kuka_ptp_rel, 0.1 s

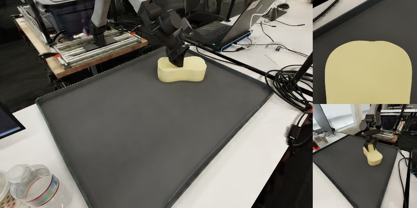R joints 10 125 92 -19 -31 -31, 502 156 67, 43 59 -68, 79 -61 -2, 59. Camera 925 -359 465, -52 46 -72, 66 75 0

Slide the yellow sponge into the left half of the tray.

PTP_REL {A1 -0.99, A2 -2.00, A3 -3.30, A4 3.18, A5 0.86, A6 1.26}
GRIP(53.7)
